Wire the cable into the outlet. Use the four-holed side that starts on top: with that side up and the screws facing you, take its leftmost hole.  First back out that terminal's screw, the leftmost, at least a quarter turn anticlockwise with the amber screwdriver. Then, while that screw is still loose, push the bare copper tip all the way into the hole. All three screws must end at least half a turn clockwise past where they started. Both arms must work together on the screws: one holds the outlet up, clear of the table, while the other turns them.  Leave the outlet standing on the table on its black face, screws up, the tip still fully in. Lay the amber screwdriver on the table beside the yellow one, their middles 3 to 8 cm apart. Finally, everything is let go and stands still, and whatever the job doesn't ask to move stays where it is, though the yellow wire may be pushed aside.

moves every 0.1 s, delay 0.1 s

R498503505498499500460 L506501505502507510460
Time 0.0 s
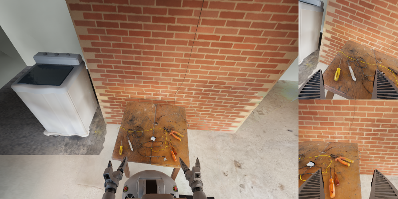C545 R578770368503537593600499498119e555728207 L447771366501538593594469512119e461727204

R496507510495498500460 L511503511503514520460
R494506513495497499460 L516501514504517523460e441511508
R493504515496497500460 L517500515505518523481e441510512
R494505515495497500460 L517501515505518524491
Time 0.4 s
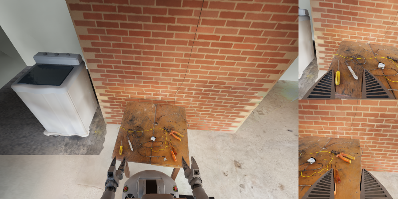C545 R577774371501544590600498500054e558737212 L451773370508536593600495494060e447730206

R494504515495497500479 L517501515504518524500
R493503515496497499494 L517501514504518524500
R493504515496498499500 L517502514504518524500
R494505515495498500500 L517501514504518524500
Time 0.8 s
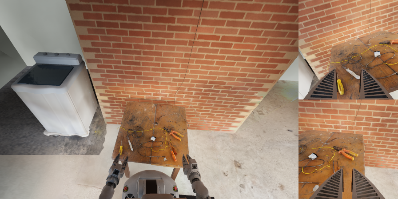C545 R575777376498551586600497504021e562751225 L456775375518536592590530470055e427733213

R494504515495497500500 L517501514505518524500
R494502515496497499500e515526544 L516503514504518523500
R494503515496497499500 L517502514504518523500
R497506515498497499500 L516502514504517524500
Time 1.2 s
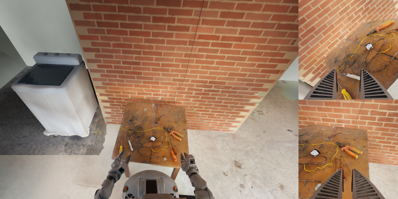C545 R572780381495557582600498508021e567761240 L462776381528539588565560453055e411733225

R499503510497499499500 L509502508502510514500
R498504508495499500500e564504533 L509502508502511514500
R499506510492499499500e577503549 L510504511503515521500
R501508513491498498500e581499558 L514502514504517524500
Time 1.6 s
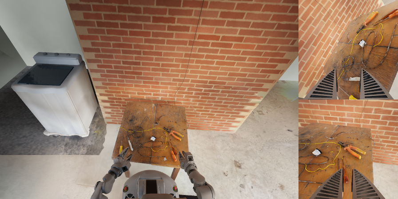C545 R569782385492559581599499511021e575764249 L466777384533544583537575445055e400731238

R503508515490498497500e575497563 L515502514504517524500
R505507518490498497500e565494566 L513503514504517524500
R507506520490498497500e557491564 L512502515505517525500
R508506521490498497500e556484558 L513502515505517525500
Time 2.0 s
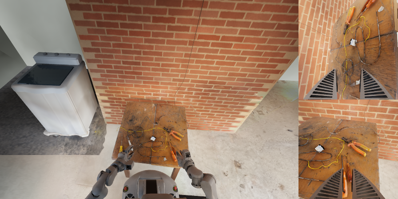C545 R565786388489565575599500514021e592764262 L472779389536552577496584445055e389724257

R506506521492498497500e567468546 L513501516504518524500
R508504521495499496500 L512499518505518524500
R504505516495498497500 L513499520506518525500
R501504516495498498500e531471529 L513498523506519524500e504503544
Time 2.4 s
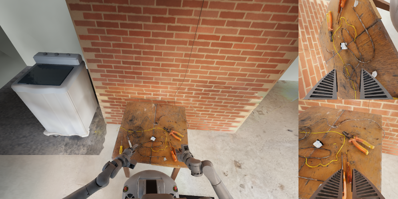C545 R564789394488574566598500518021e612755278 L479784393535562570455577454055e385715279

R501504516496498498500e524474528 L514491531507520523500e509519538
R502503517497499498500 L520497529505520521500
R499505515497499499500 L524497535504521519500
R498505515497499500500e511483523 L527501538503522518500
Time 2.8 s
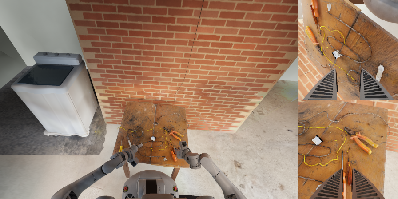C545 R563793398488579560598499521021e620747289 L485789400533572561422557475055e389720297

R498507512497498500500e513480520 L529503540502523517500
R502505514498499499500 L530506539501523517500
R501509511 L531506539501523517500
R499510509499499500500e504493508 L532507537501524517500
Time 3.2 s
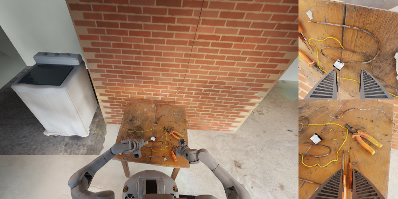C545 R562797402487581556597500523021e622742295 L496796412531581549406535503055e401723321

R499514504e506491504 L532508537500524517500
R505509508 L533508536500524517500
R502513504 L534508535500524517500
R500516502 L535509532499524517500
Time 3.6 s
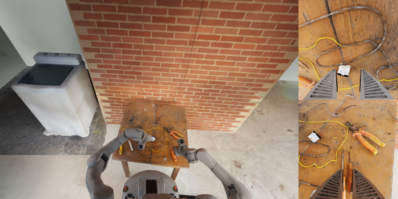C545 R562802404486582556597500525021e623741297 L507805426524590538407510535055e422716344

R499511500 L524500519500514509500
R500504499e502497500 L513491507500504502500e517482508
Re503496501 L501498501e503491503
L502496503
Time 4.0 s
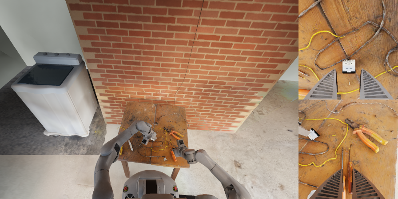C545 R562806404486582555597500524021e623742296 L513807432518593533413499550055e440705354

L502497501
L502499500
hold
hold
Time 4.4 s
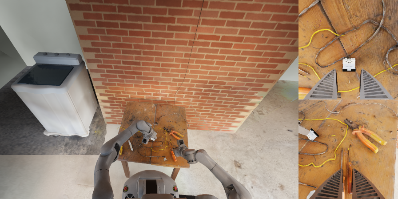C545 R562806404486582556597500524021e623742296 L514806432519592533413500550055e440704354

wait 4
R500506504
R500511507500498500500
R503512510501497499500
R504513509500497499500
R503513508
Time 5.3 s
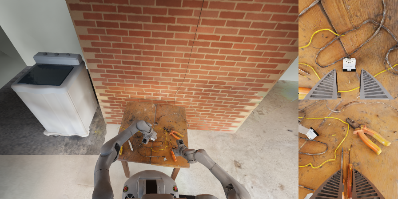C545 R561810407484582555596500527021e622742297 L514806432519592533413500550055e440704354

R503511508500499499500
R502508505
R502507504
R502507503
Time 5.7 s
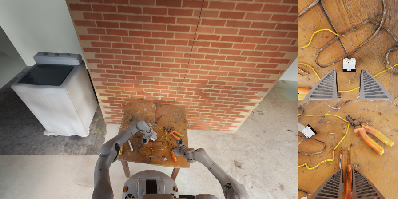C545 R562814409483582555596500529021e621743298 L514806432519592533413500550055e440704354

R502506503500499500500
R502505503
R503505503
R503504503
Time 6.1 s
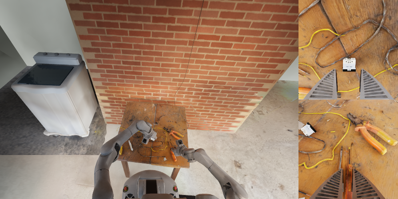C545 R561816409482582554595501530021e620744298 L514806432519592533413500550055e440704354

R502502503
R502502502
R502502502
R502502501
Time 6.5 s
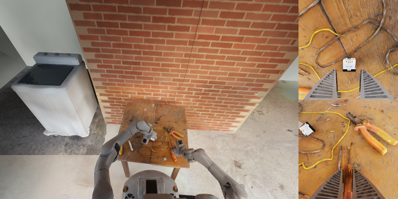C545 R561817410482582554595501530021e620744298 L514806432519592533413500550055e440704354

R502502501
R502501501
R502501501
R502501501
R502501501
hold
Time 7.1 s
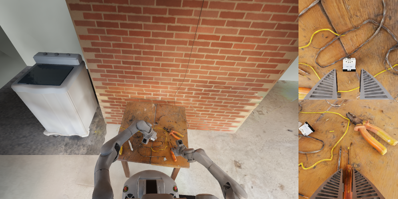C545 R562817410483582554595500530021e620744298 L514806432519592533413500550055e440704354

hold
R500501499500500500495
R500501499500500500495
R500500500500500500492
R500499501500500500493
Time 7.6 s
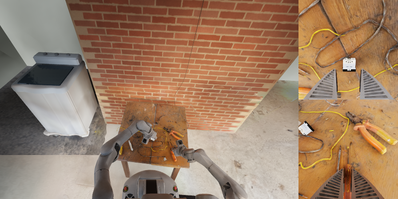C545 R562818410483582554595500530014e620745298 L514806432519592533413500550055e440704354

R500499500500500500495
R500500500500500500495
R500500500500500500495
R500500500500500500506
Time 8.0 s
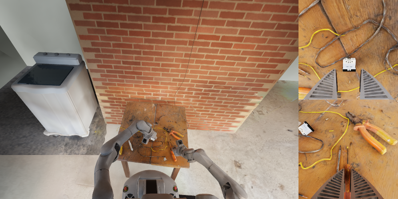C545 R562818410483582554595500530012e620745298 L514806432519592533413500550055e440704354

hold
hold
hold
R507496496500501500500
R515493492500502500500
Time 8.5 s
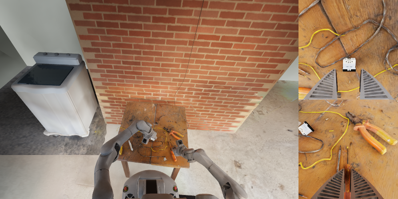C545 R562817410483582554596500530012e620744297 L514806432519592533413500550055e440704354

R517496484500504500500
R515501478500505500500
R508504483
R507504484499502500500
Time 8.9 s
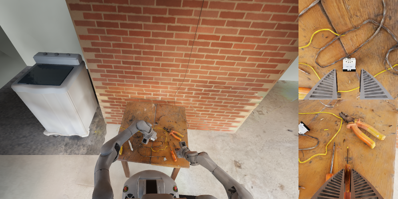C545 R568816405486582556597500525012e625740291 L514806432519592533413500550055e440704354

R508501485500503500500
R507503484499503500500e503498485
R504503488e500502491
R502504489499501500500
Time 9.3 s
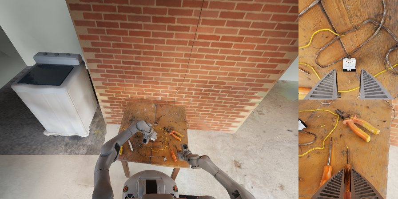C545 R571816401488581557598500521012e627739286 L514806432519592533413500550055e440704354

R501504490
R502503492500502500500
R504501494
R503501494
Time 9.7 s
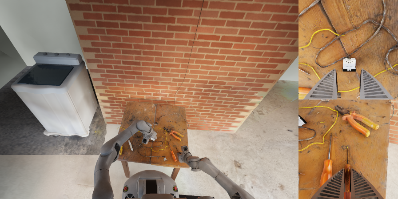C545 R572817397489582556598500520012e627739283 L514806432519592533413500550055e440704354

R502502494
R502501495e497504494
R502500497500501500500e496506494
R499503495
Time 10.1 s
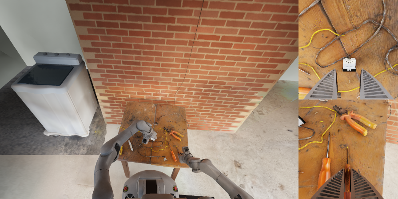C545 R573817396490582557598499519012e628738281 L514806432519592533413500550055e440704354

R500501497
R500501498
hold
hold
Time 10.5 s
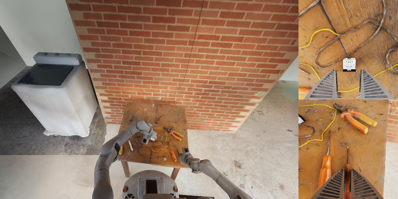C545 R573818395490582556598500519012e627739280 L514806432519592533413500550055e440704354

R500500500500500500518
R500500500500500500518
R500500500500500500511
hold
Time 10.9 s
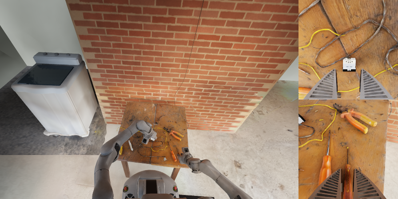C545 R573818395490582556598500519028e627739280 L514806432519592533413500550055e440704354

hold
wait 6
R500499498507500502500
R501499497515500503500
R498508485515500504500
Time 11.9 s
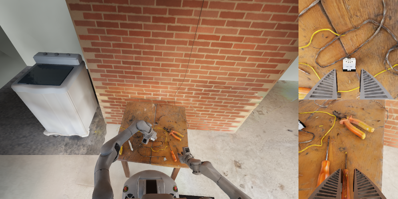C545 R574815398489576564598499518029e628738275 L514806432519592533413500550055e440704354

R497511481514500504500
R497508484515500504500e487503451
R499506487516500504500e482508455
R499507487516501505500
